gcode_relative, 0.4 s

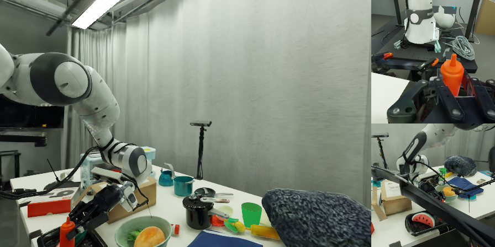R 327 181 103, -91 -23 -33, -26 96 4, 35. Camera 192 -406 429, 72 69 -3, 69 -72 1

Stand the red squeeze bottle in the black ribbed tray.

G91 G1 X-0.3 Y-0.5 Z-0.5 A-0.1 B-0.4 C-0.2 S0.4
